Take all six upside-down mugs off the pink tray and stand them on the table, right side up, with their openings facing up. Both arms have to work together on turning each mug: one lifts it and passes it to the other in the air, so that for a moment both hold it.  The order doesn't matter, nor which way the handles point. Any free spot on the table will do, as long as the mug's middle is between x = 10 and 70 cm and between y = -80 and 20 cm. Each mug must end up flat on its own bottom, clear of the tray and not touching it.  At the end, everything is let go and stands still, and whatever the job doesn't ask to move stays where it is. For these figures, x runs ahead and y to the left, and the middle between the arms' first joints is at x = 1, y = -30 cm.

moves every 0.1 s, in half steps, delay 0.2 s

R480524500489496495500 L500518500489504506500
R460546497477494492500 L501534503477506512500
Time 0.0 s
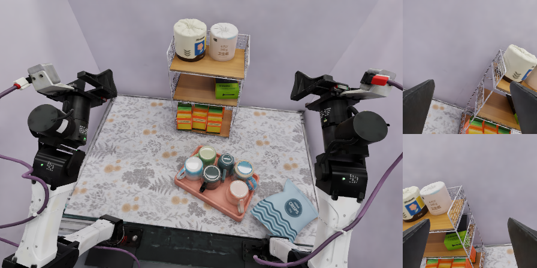C556 R569591359504470595596528505090 L426601368494473596592461495091

R418596496452488480500 L503570503453514522500
R388634491432484471500 L504598506436520530500
R371666485416482462500 L506632507417524539500
R371686484408484456500 L513662506401530545500
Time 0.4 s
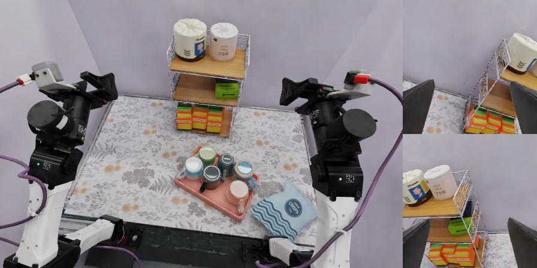C556 R559599360495483598596525509090 L426604368497483599594465497091

R383698487405488453500 L514674502396532545500
R394700487406490451500 L511674494398532546500
R416674482417494456500 L508664488407528541500
R434646477429496463500 L503638475420526536500
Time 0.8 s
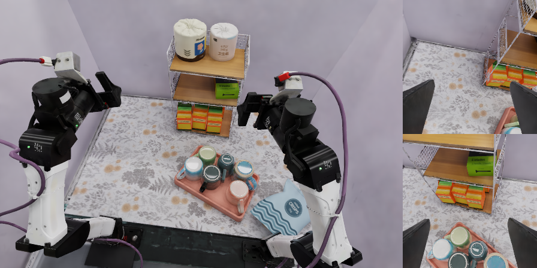C556 R533624359479526594597513518090 L427621372507524597598482497091

R460604473448500474500 L497596468442520526500
R475570473462502483500 L496568470456516520500
R494536475478504490500 L496542474472510514500
R501512483489506495500 L496522480482508510500
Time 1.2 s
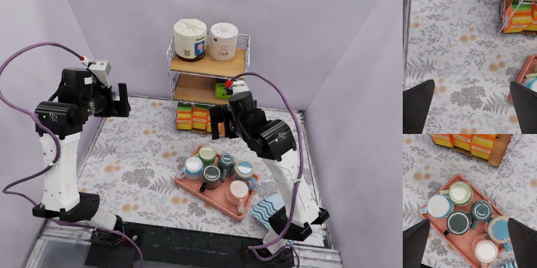C556 R519647358481562576597501523090 L428641373510560580599496490091

R508502486495506498500 L498512486490506507500
R508494493500506500500 L498504490497504503500
R506492496 L500500496
R503492497502506501500
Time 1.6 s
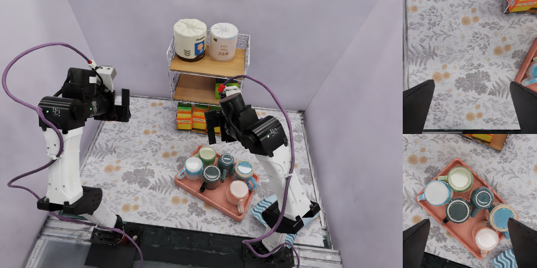C556 R518651356483569571597499523090 L427645370510568573599499488091

R503492499
R503492499
R503492499
R503496499
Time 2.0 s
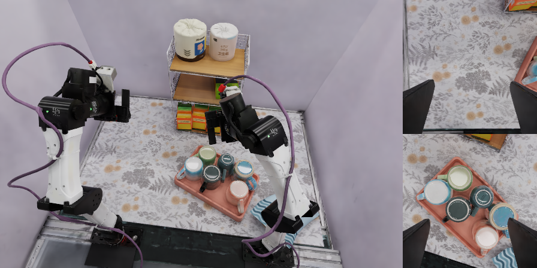C556 R518651356484569571597500523090 L428645370510568573599499487091

R502496501
R502496501
hold
hold
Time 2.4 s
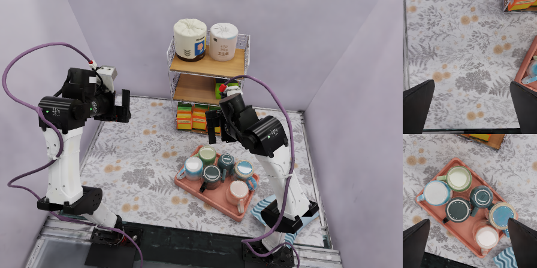C556 R518650355485569571598499521090 L428645370511568573599499486091

hold
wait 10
R506506501498498510500 L507506499499502502500
R511514500496498518500 L514512498497506503500
R523528497489496539500 L533524495496514505500
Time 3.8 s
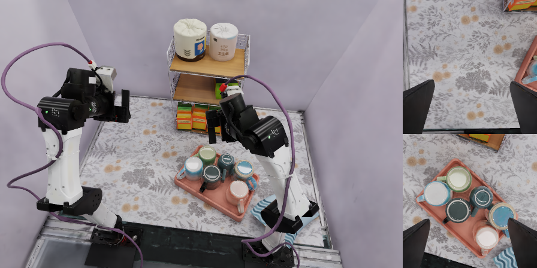C556 R518650356485568571598500521090 L427645370510568573599499486091

R537526497490496561500 L548530495495522506500
R543526497489494587500 L573546493493534510500
R536528499489490602500 L585548497495542511500
R522532499488484613500 L599560499492548512500
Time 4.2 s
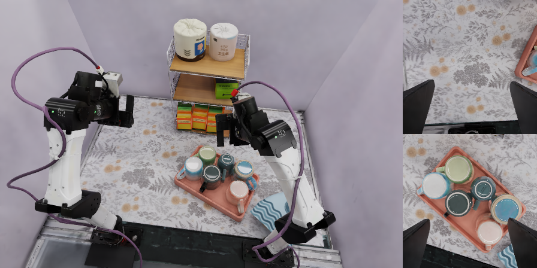C556 R527659355479573565598514517090 L431650368513573567598500481091

R513536501489478618500 L606566498492552512500
R507536499488474620500 L618572496491556511500
R509530495490474619500 L623576494491558511500
R509516489496474612500 L626578493491560511500
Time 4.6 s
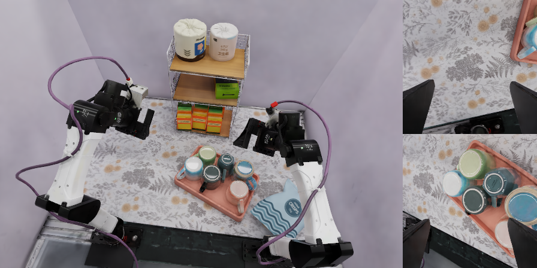C556 R539671355450563560581559506090 L444662365522580556591504459091

R512508483499474605500 L629588497488562512500
R513498482503476591500 L630608499483560514500
R515496482503478580500 L628622498481560513500
R514496484501480566500 L621630495483556512500
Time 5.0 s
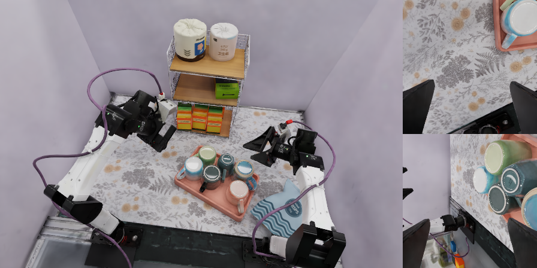C556 R545681355424535555542591499090 L461674361531585542575505434091

R512494483501480555500 L613630492484554510500
R510486483503482541500 L602616493488546508500
R508484482505484528500 L592606495491542505500
R505484480505486518500 L571584497495532502500
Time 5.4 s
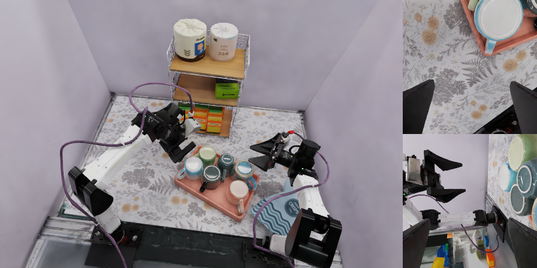C556 R547684355416511553511599497090 L476693359532592524555502417091

R502486481506488511500 L554566496496524500500
R500490480504490506500 L539540500498516499500
R499498482500492504500 L529528500498512499500
R501504483497494503500 L523522497497508501500
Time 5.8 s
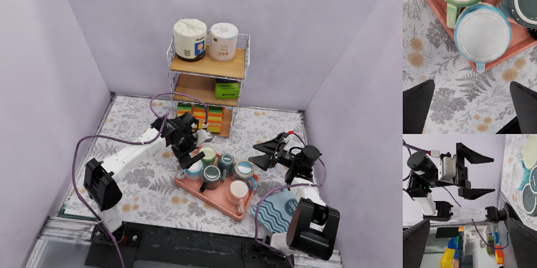C556 R548682355413501550501600500090 L485704358533593516543500410091

R502508486495496502500 L518522495496508500500
R500512489495498502500 L517522492495506502500
R501508494 L517520492495506502500
R499506497 L515520491495506502500
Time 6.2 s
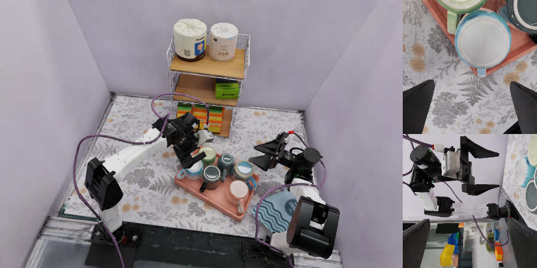C556 R548682354412500548500600501090 L486704359534593517542501409091

L515520491495506502500
L514518493497506503500
L511512496
L505504498
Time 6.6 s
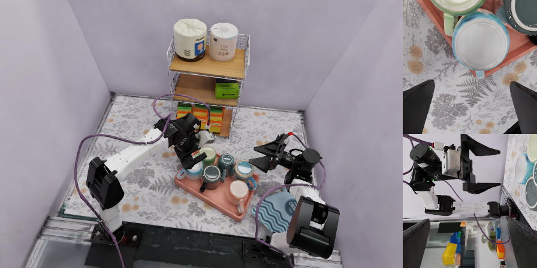C556 R548682353412500547500600499090 L487706358533593515541500409091

hold
L499496502
hold
hold
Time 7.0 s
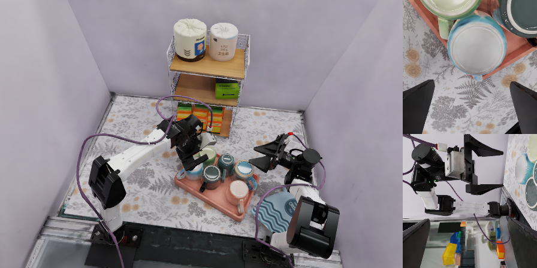C556 R548682353412500547499600499090 L488708358533593514539500408091

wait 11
L503504497
L509512495
L511524494
L515536491
L510538492
L508530497
L506518501
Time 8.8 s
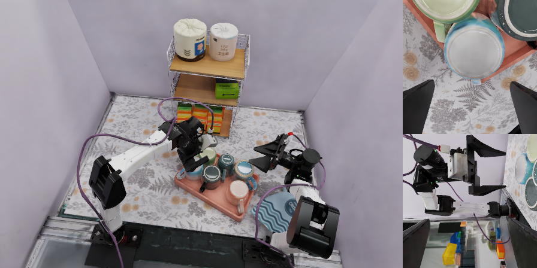C556 R548683353412500547500600499090 L489710357533593513538499407091

L505510502
L502508501
L501508498
L501510498
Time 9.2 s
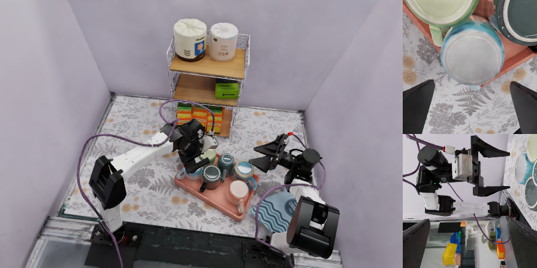C556 R548683353412500547500600499090 L490712357534593513537500407091

L501510498
L499508497
L498506499
hold
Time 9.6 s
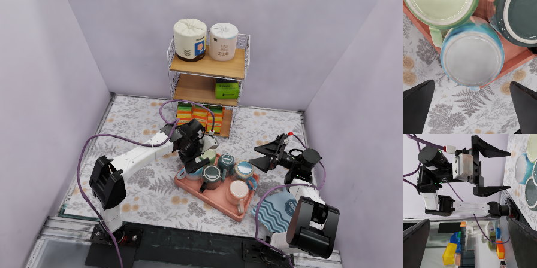C556 R548683353412500547500600499090 L490713357534593513538500408091

hold
hold
hold
hold
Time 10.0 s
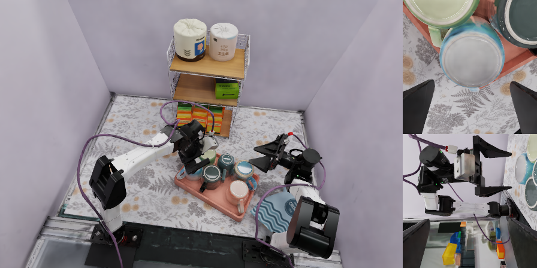C556 R548683353412500547500600499090 L490713357533593514539500408091

L500504500
L501510498
L501522498
L500534500
L507540503
L515542507
L525536513
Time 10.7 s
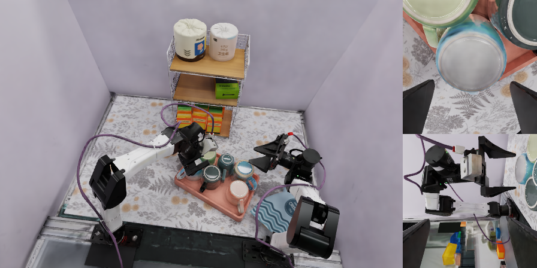C556 R548683353412500547500600499090 L489717356532594513539499408091

L532538517
L532534517
L528528515
L523514513
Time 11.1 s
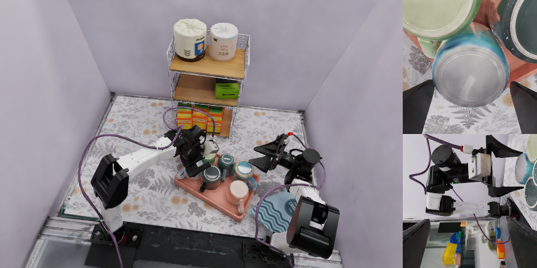C556 R548683353412500547500600499090 L492722357533593514539500408091

L518502513
L517494512
L517494512
L513492510502500496477
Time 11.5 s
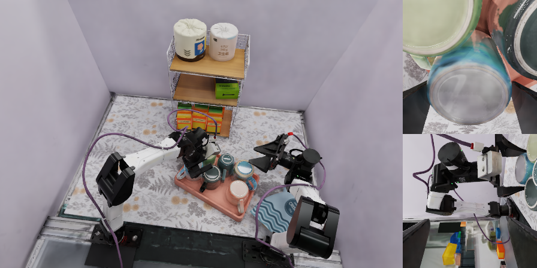C556 R548683353412500547500600499090 L493726357532594513539499408091

L509490509502500496477
R496500500500500500462 L506476505500500496483
R491500500500500500462 L505462504500500496483
R479502502500498500471 L505426504502500496483
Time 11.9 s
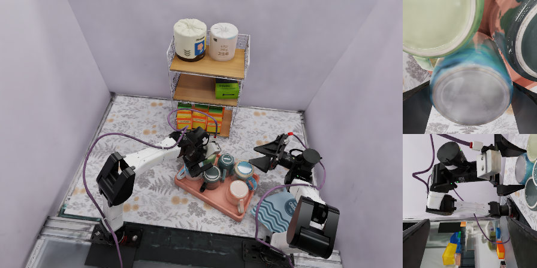C556 R548683353412500547500600499086 L493725358532594514539500408086

R468504503 L505394504
R455504506 L503364503
R446506508 L502350501498500495490
R440506510 L496350500491494487490
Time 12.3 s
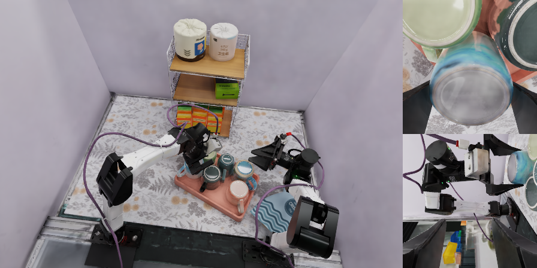C556 R546683353411500546499600499052 L494717358532594514539500408086

R437504513503506499500 L491358500485490480490
R436502515503508497500 L481384494470482469490
R436500515505508498500 L467410490457474463490
R436500515505508498500 L465444486445466451490
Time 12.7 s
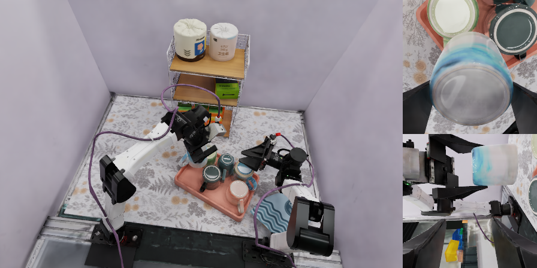C556 R537686353410501544499600496052 L497693361540590516541498409086

R439500514507508499500 L473460486439464440490
R442500516507508499500 L484462482438460424490
R446500517507508499500 L494438484444456409490
R452500518509508500500 L505414489452452397490
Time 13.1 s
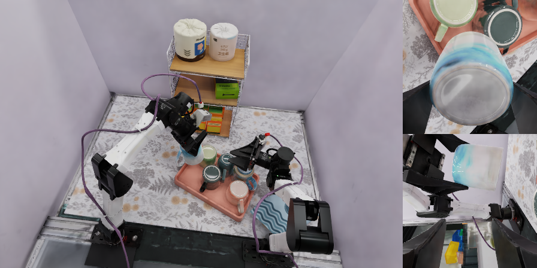C556 R526687354410502544500600495052 L490691362552585503556469423086

R455502517507508499500 L513400495455452390490
R465500515509508500500 L522398499458454389490
R470496513509506500500 L523402502459456392490
R482494511509506500500 L537400501464460396490
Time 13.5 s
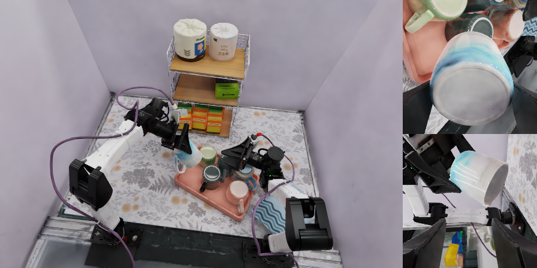C556 R519689355410502545500600495052 L485692360577564503558431457086

R487494509509506500500 L543394502468464400490
R492490507509504500500 L544390500476468408490
R495490506509502500500 L542392495479468411490
R494490504509502500500 L534396489484476423490
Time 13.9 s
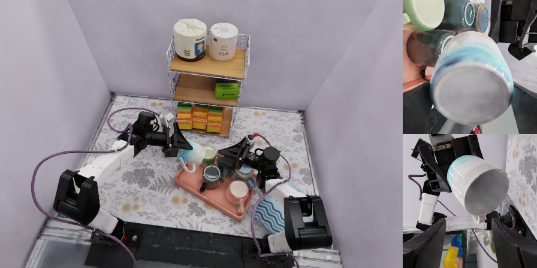C556 R516690356411503546500600495052 L488692361592537514538408489086

R494490504509502500500 L525396487493480433490
R494490504508502501500 L514396493505486450490
R497492503506500501500 L504396502516492464490
R499494502 L498406504523496473490
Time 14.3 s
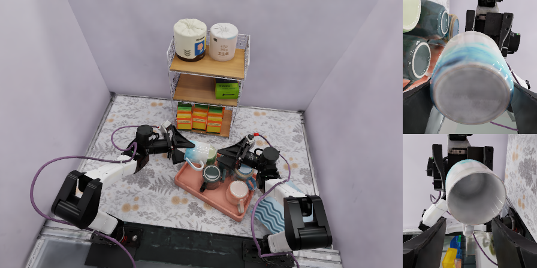C556 R516689356412502547500600497052 L492691360596517523515402511086

L496424498524498480490
L495436496522498486490
L495442496521500488490
L496450494520500489490
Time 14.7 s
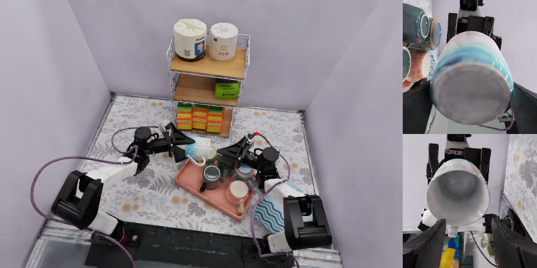C556 R516689356412501547500600499052 L493685361596509526506401511086

L497462497517500492490
L498480499511500496490
L499492502
hold
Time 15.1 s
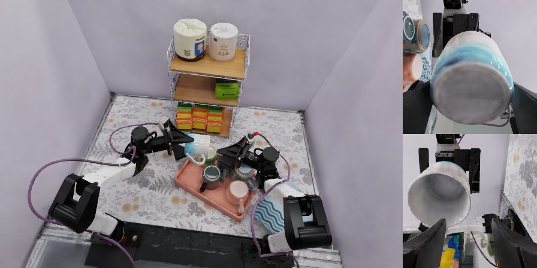C556 R516689356412501547500600499052 L493679360596502527501400503086

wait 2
R489496504
R480494506
R451494511
R431492517
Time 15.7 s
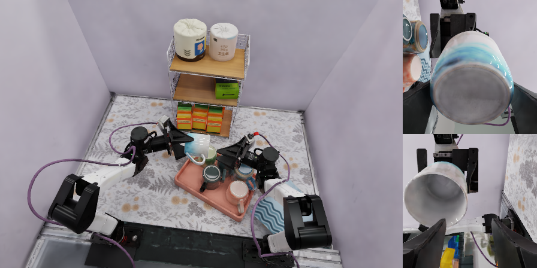C556 R515689356412501547500600499052 L492678359596501527501400502086

R424494518
R428496523498506499500
R453498522498510499500
R472498523498510499500
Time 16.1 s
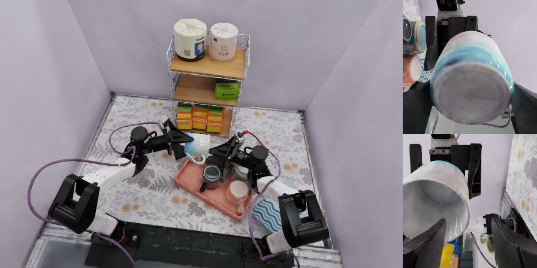C556 R504688356410500543500600499052 L493678360596501527501400502086

R489498519500510500460 L500504500
R499498517500508500460 L500506500
R499498513500504500460 L500506500
R500498509500502500486
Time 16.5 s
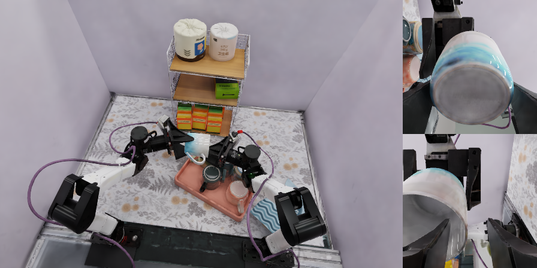C556 R499688358411501546500600499028 L493678360596501527501400501086

R504502506498502499492
R508498506503502499493 L500498500495500498490
R506496505505502498494 L500498500493500497490
R505496504505502498494 L500498500493500497490
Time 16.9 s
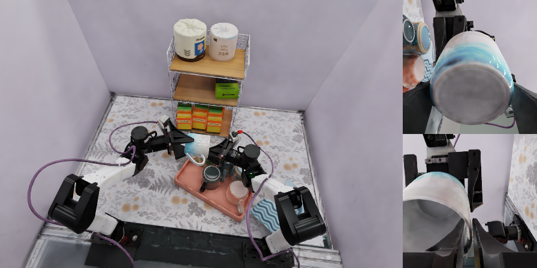C556 R499688358411501546500600497007 L493679359596502527502400499086

R504496502 L500498500493500497490
R504496502 L500498500493500497490
R504496502 L500498500493500497514
R504496502 L500498500495500498506
R514498502507500494494 L493498501495500498505
R527498503502500495495 L485502500506500501500
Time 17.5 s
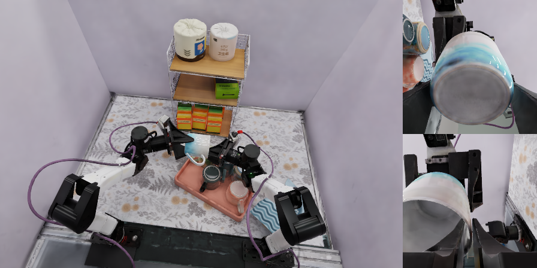C556 R499688358411502546500600497006 L493678360596502527501400502088

R552502506499498487495 L464504501510502502500
R579508509496498479495 L446506502514502504500
R605510515494498469495 L422508507515500505500
R616508511493494462495 L412510504515500507500
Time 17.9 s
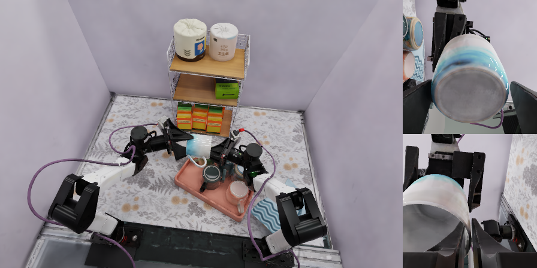C556 R502688359411502546504600502005 L491677360596501527499400509091

R611490502496486456495 L413522494512504508500
R604470492502478452495 L415538490506506511500
R603466485500474447495 L422546489503506512500
R604474479494474445495 L428546489501506512500
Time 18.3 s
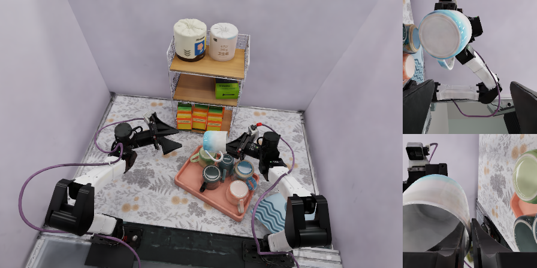C556 R522691367417523551526597499005 L478672364596497529496400503091

R607496478486474443495 L447542485502506510500
R610512479479476440495 L461542485500506509500
R616524480479480436495 L478542486500506509500
R615526477480480436495 L486540487500504509500
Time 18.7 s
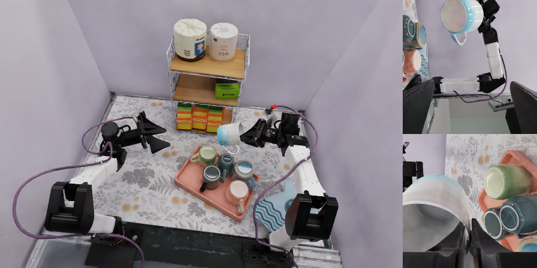C556 R539684372424544549554584508005 L468673365596497529496400502091

R608542474482482437495 L492540490500502509500
R604554479481484439495 L494538493501500507500
R601574486485488441495 L494538495501498507500
R599586494487490441495 L493538497501498507500
